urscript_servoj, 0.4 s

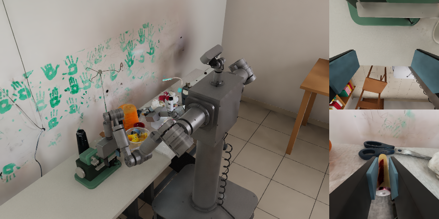R joints 136 -100 -13 23 -22 -43 -62, 626 -174 36, 91 -6 -42, -3 -100 7, 14. L joints -122 -87 106 -109 -15 140 -25, 384 424 172, -3 2 -100, 3 -100 -2, 82. Camera -546 1206 1314, 49 -67 -56, -81 -59 0
servoj([2.3802, -1.7524, -0.2277, 0.4002, -0.3924, -0.7516, -1.0802]) # right
rq_move(211) # right
servoj([-2.1332, -1.5230, 1.8431, -1.8990, -0.2674, 2.4455, -0.4356]) # left
rq_move(0) # left

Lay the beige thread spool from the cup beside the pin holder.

servoj([2.3765, -1.7627, -0.2493, 0.3567, -0.3999, -0.7182, -1.0510]) # right
rq_move(226) # right
servoj([-2.1365, -1.5273, 1.8457, -1.8966, -0.2663, 2.4454, -0.4386]) # left
